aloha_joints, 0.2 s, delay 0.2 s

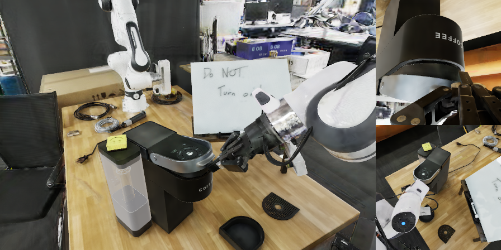R joints -106 42 91 -166 -6 192 -58, 484 46 307, 59 47 -66, -63 78 0, 0. Camera 217 403 669, 61 -63 -48, -73 -68 -4
[-1.845, 0.725, 1.588, -2.894, -0.101, 3.347, -1.017, 0.00]

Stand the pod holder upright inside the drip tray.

[-2.029, 0.697, 1.862, -2.796, -0.082, 3.119, -0.896, 0.00]
